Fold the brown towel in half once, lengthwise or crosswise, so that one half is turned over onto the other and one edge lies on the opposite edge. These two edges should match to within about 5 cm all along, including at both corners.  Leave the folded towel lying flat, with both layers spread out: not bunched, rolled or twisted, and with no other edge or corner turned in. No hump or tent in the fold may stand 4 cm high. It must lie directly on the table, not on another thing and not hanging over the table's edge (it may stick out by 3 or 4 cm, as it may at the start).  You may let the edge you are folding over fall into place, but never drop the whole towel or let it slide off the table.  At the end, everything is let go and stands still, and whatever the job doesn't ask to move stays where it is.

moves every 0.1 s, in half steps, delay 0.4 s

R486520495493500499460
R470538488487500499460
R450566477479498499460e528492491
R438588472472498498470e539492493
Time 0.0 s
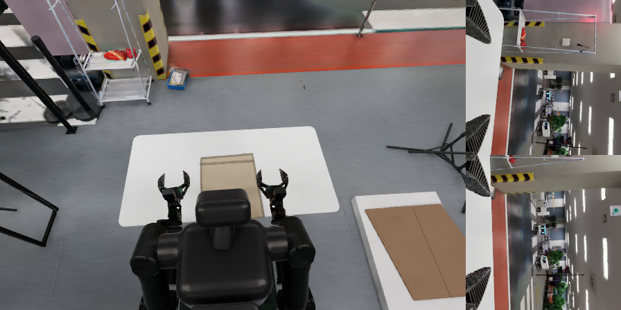C558 R550773406493498600600503507094e557761255 L425778404483502599598495517093e438765254

R433598472467494494485
R439596475466494495493
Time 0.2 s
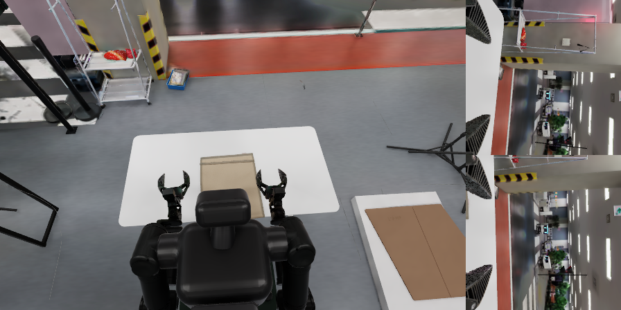C558 R547777405493503600600502507073e558761255 L425778404483502599598495517093e438765254

R456592483467498497500e520510522
R466586490467498497500e529514536
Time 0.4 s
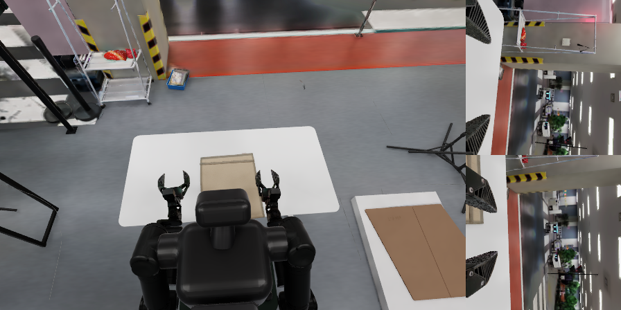C558 R542786402494513599600502506050e560760254 L425778404483502599598495517093e438765254

R476572494473496496500
R484554499480498498500
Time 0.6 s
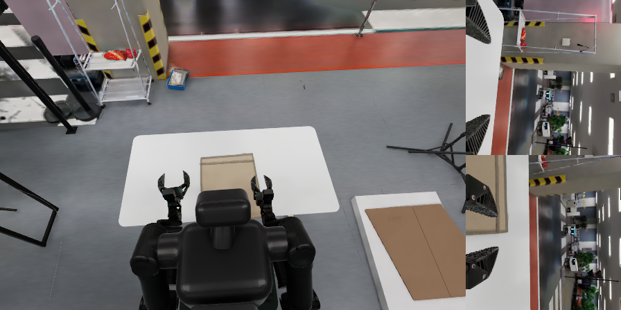C558 R536798399492527596600501508043e561761255 L425778404483502599598495517093e438765254

R492540500484498499500e529510533
R496524502490500499500e543506533
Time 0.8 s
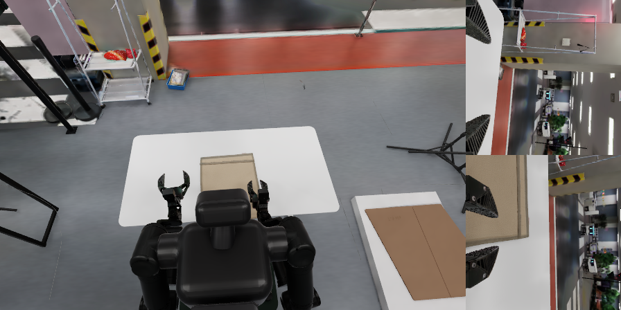C558 R533808398492539592600501508043e562762257 L425778404483502599598495517093e438765254

R500510503
R494504500
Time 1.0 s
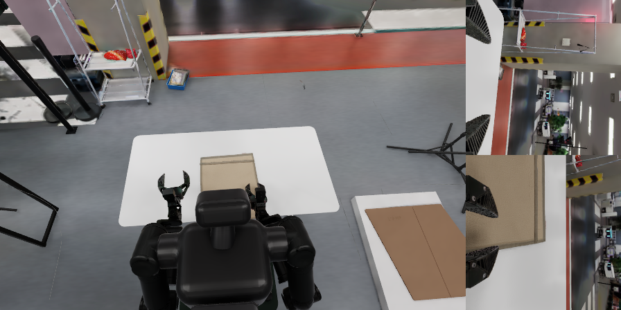C558 R531814397492546588600500509043e564763261 L425778404483502599598495517093e438765254

hold
hold
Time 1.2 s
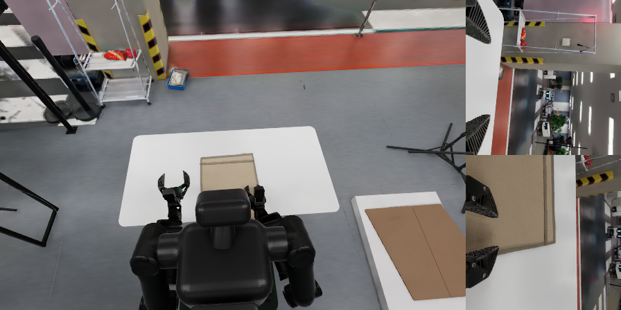C558 R531816397493549587600500508043e567764263 L425778404483502599598495517093e438765254

hold
R514500502
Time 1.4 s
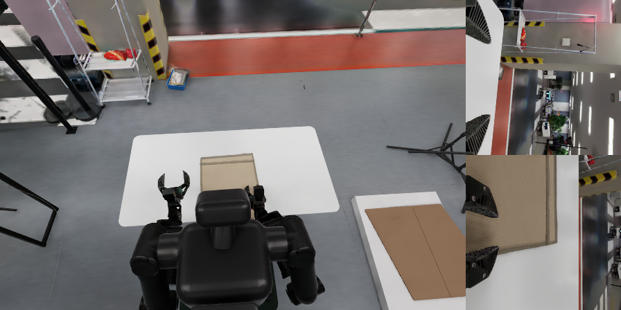C558 R531817397492550586600500509043e568764264 L425778404483502599598495517093e438765254

R527500506500498500500
R538500506500496500500e548490513
R541500506e554488513
R534500508
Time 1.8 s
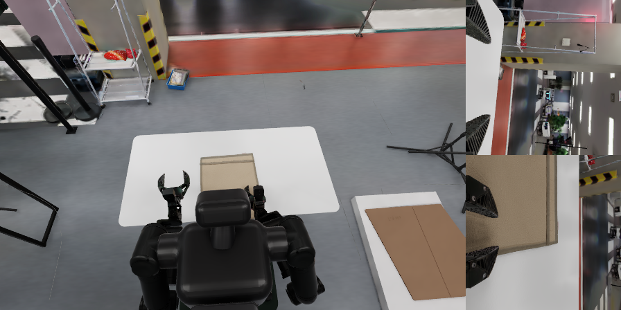C558 R531817397492550586600500509043e569764265 L425778404483502599598495517093e438765254

R521498507501498499500
R510500501
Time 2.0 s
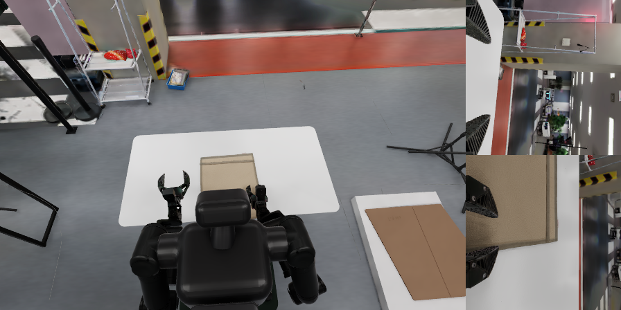C558 R534817398490550586599501511043e573763265 L425778404483502599598495517093e438765254

R507500501
hold
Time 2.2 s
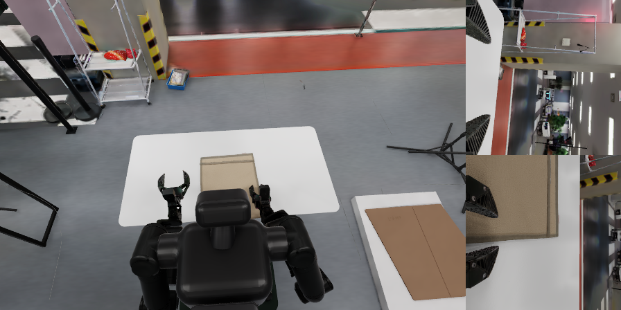C558 R538817399490550586599500511043e577762266 L425778404483502599598495517093e438765254

hold
R500508497
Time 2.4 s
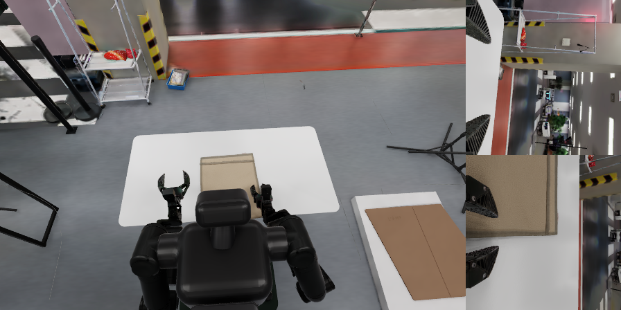C558 R539817399490550586599500512043e577762266 L425778404483502599598495517093e438765254

R500514497
R499514499
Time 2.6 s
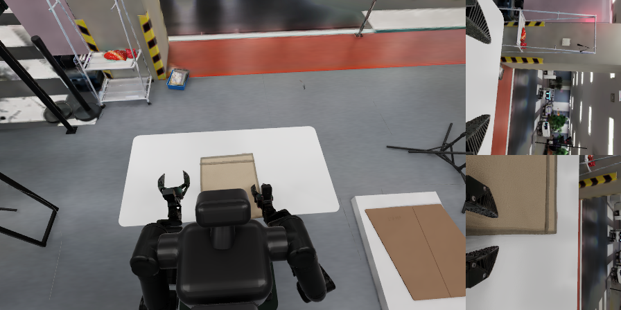C558 R539817399490550586599500512043e578762266 L425778404483502599598495517093e438765254

R497512500497502500500
R497512500e509500511
R497508500e513498510
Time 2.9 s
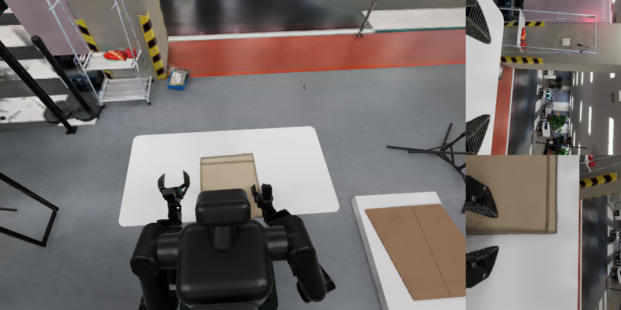C558 R540818399490550586599500512043e578762266 L425778404483502599598495517093e438765254

R500512500
R499512501
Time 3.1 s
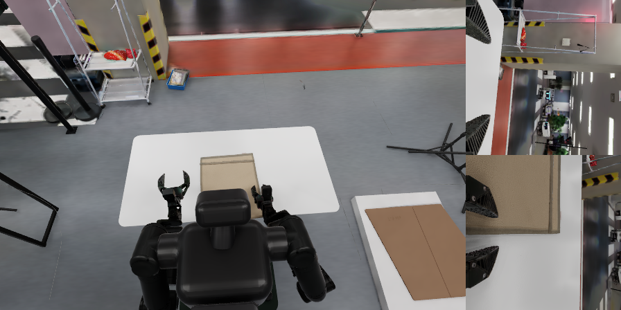C558 R540819399490551586599500512043e578762267 L425778404483502599598495517093e438765254

R499512501
R499516499
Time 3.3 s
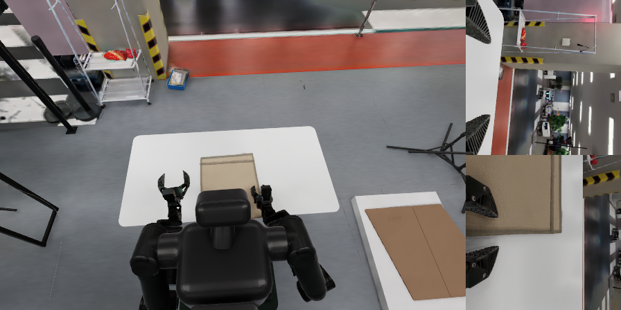C558 R540821399491551586599500511043e578762268 L425778404483502599598495517093e438765254

R500500500500500500500
R500500500
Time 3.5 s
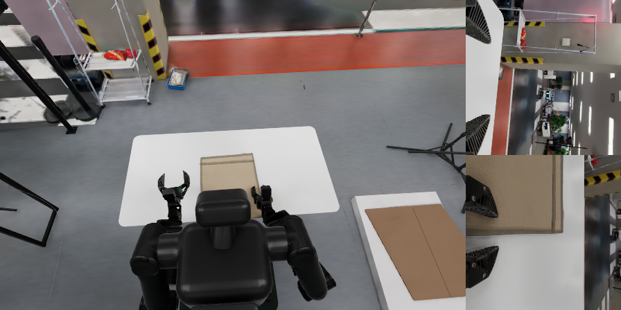C558 R540821399490550586599500511043e579762268 L425778404483502599598495517093e438765254

hold
hold
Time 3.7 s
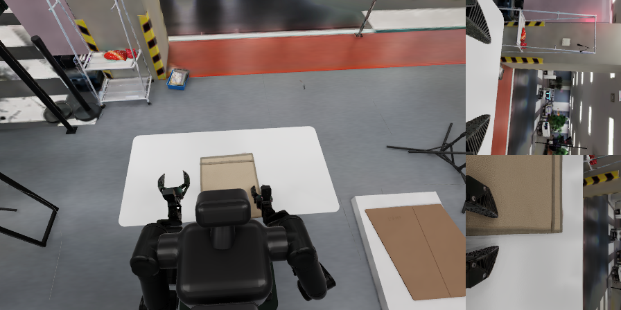C558 R540821400490549586599500511043e579762268 L425778404483502599598495517093e438765254

R500502500500500500460
R500502500500500500460
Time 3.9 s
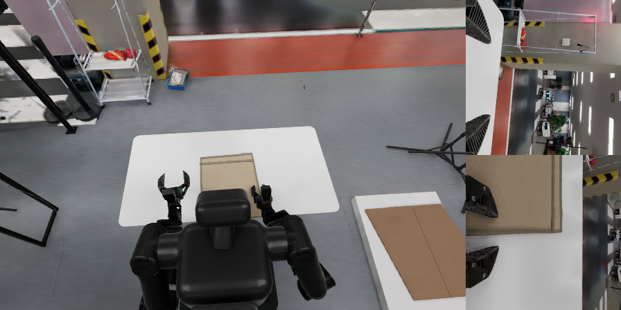C558 R539821400490550586599500511043e578762268 L425778404483502599598495517093e438765254

R501504499500500500467
R498506496497500500486
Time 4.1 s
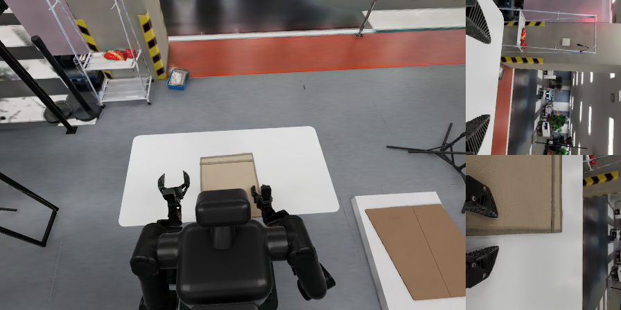C558 R539821400490550586599500511043e578762268 L425778404483502599598495517093e438765254

R498506496499500499491
R498504496500500500491
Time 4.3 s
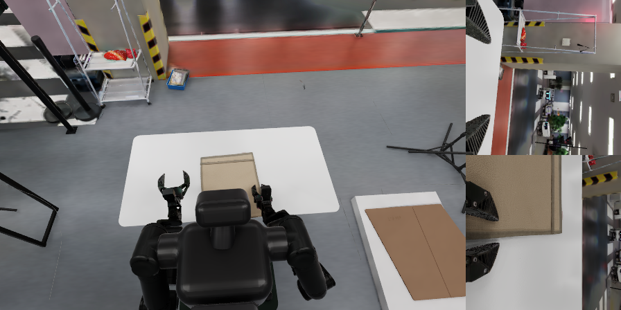C558 R540820400491549587599500511014e578762269 L425778404483502599598495517093e438765254

R498504496499500501491
R500504497
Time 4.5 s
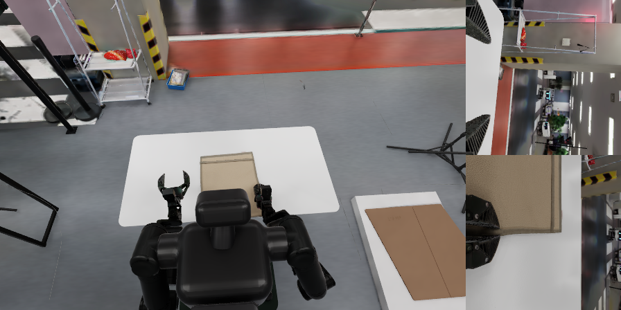C558 R540821400490549587599500511010e578762269 L425778404483502599598495517093e438765254

R500504497
R500504497
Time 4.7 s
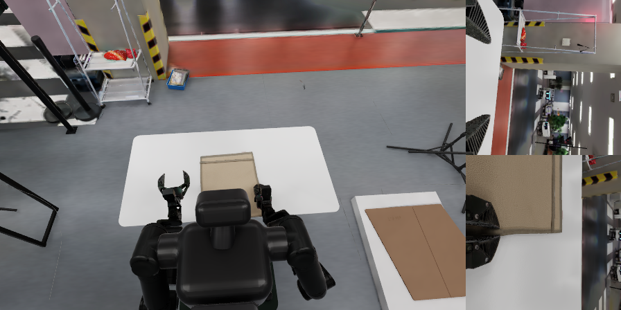C558 R540821400491549587599500511010e578762269 L425778404483502599598495517093e438765254

R500504497
R500504497
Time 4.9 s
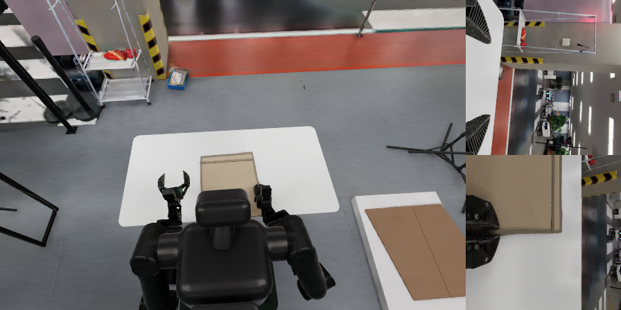C558 R540821400490549587599500511010e578762269 L425778404483502599598495517093e438765254

R500504497
R500504497
R500504497
R497486497
R497468497
R490434499
R485404505
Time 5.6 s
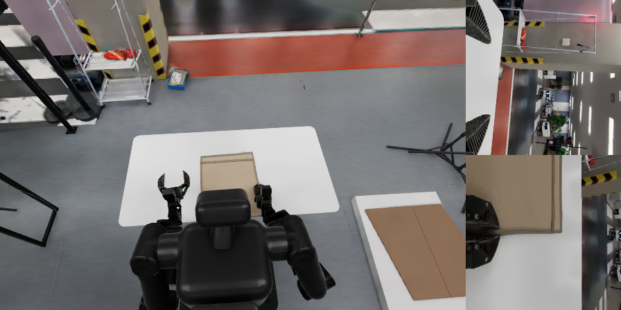C558 R540821400490549587599500511010e579762269 L425778404483502599598495517093e438765254

R465382505506500500491
R451374503506500500491
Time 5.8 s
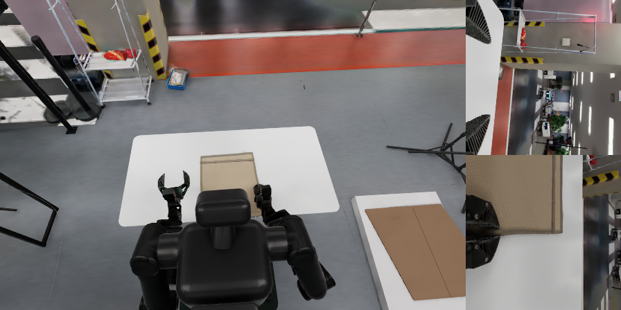C558 R539820399490551585599501511010e579762268 L425778404483502599598495517093e438765254

R425376503507500504491
R412384502507500504491
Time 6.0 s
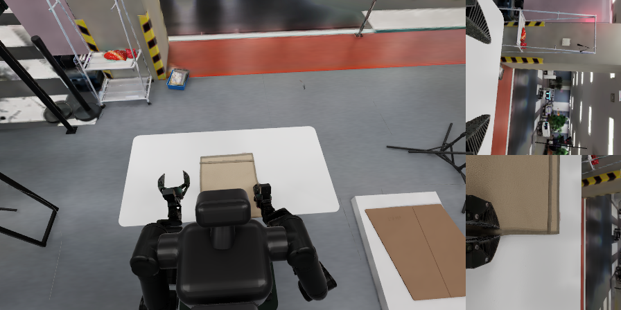C558 R537812399491552585599500511010e579761268 L425778404483502599598495517093e438765254

R397404498506498503491e449530554
R388414499506498503491e444528562
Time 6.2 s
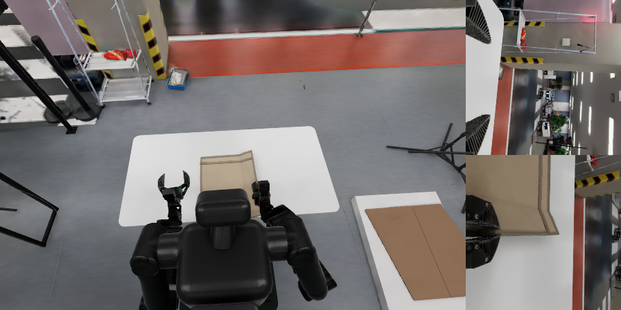C558 R533802397491553585599499511010e577763269 L425778404483502599598495517093e438765254

R380438496506498503491
R373450495507498504491
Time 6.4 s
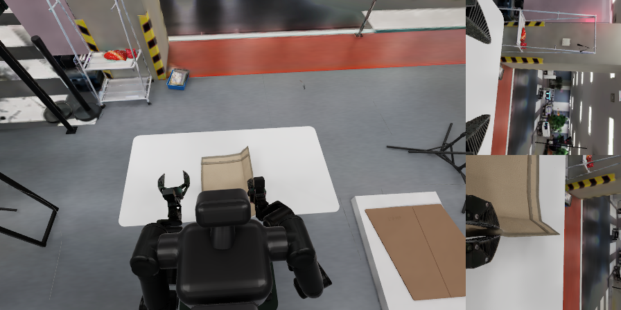C558 R525792397492552585599499510010e573765272 L425778404483502599598495517093e438765254

R370484489
R370500489e445506547
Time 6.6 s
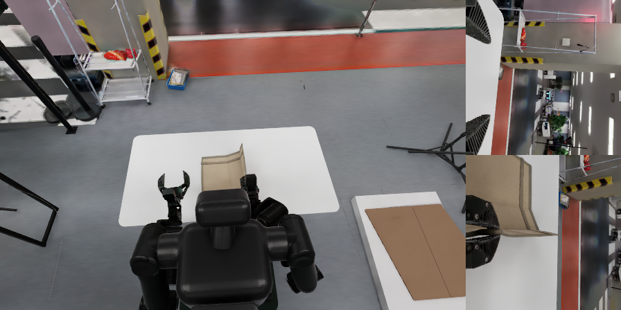C558 R514785396492552585599499510010e566768277 L425778404483502599598495517093e438765254

R379528488e463504545
R387544492
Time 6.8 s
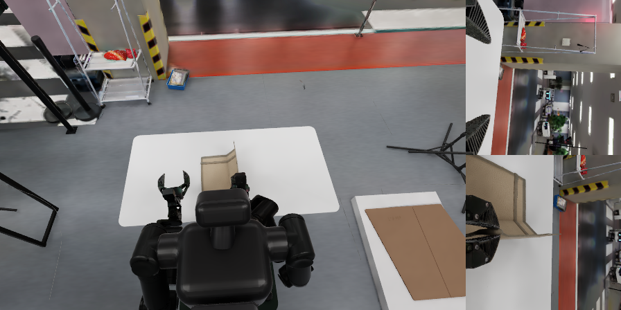C558 R502781395491550586599499510010e559770282 L425778404483502599598495517093e438765254

R402570490
R412582491
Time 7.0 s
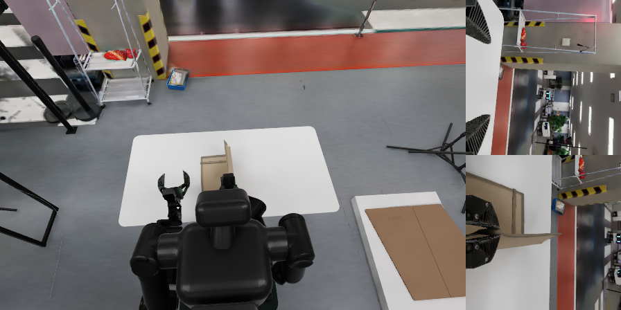C558 R489782393491550586599500510010e553771285 L425778404483502599598495517093e438765254

R438588493e494500547
R455580498e498498548
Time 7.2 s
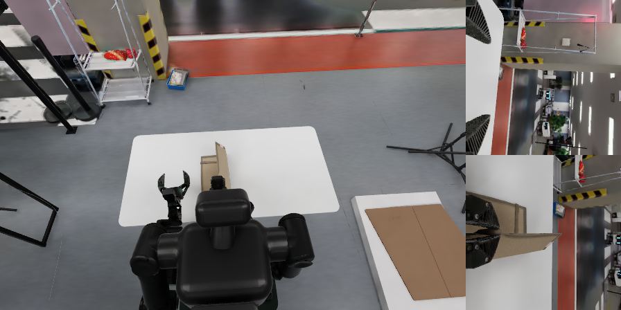C558 R477787393491550586599500511010e549771288 L425778404483502599598495517093e438765254

R476566502
R484554502
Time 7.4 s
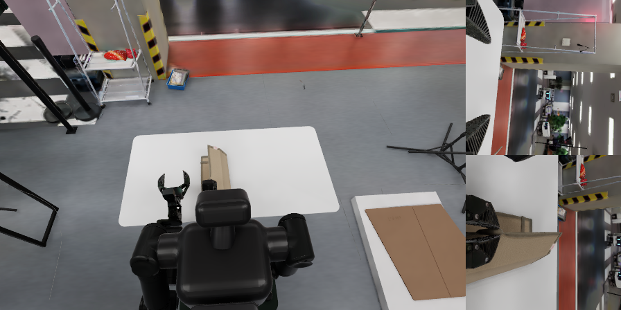C558 R468796391490550586599501511010e546771291 L425778404483502599598495517093e438765254

R490534504e501498528
R494520506e505498532
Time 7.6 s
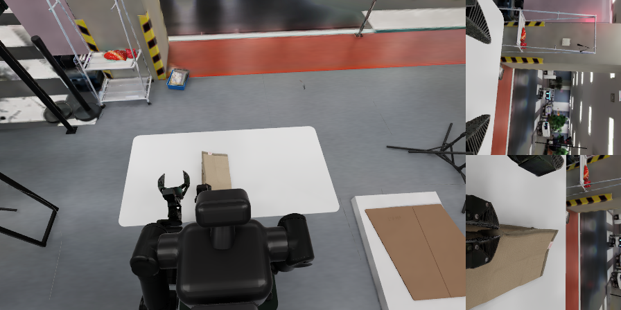C558 R463804390490550586599501511010e545771294 L425778404483502599598495517093e438765254

R499504510
R500496506
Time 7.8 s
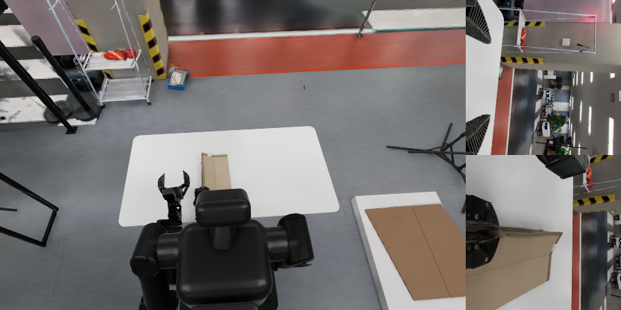C558 R461811390490550586599500511010e545770297 L425778404483502599598495517093e438765254

R502492507
R502492507
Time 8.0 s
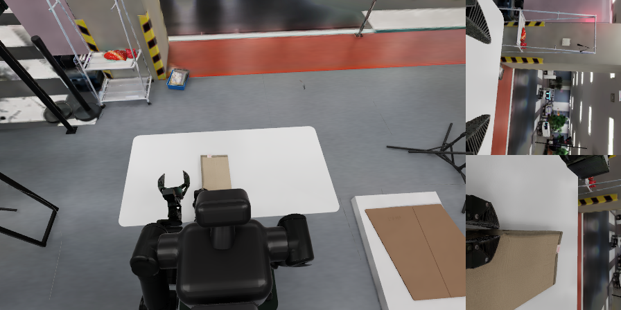C558 R461814390490550586599500511010e545770299 L425778404483502599598495517093e438765254

R502490507
R502490507
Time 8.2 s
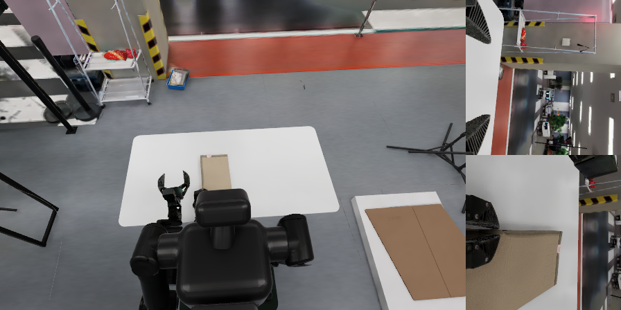C558 R461815390490550586599500512010e545770300 L425778404483502599598495517093e438765254

R502492504
R500496503
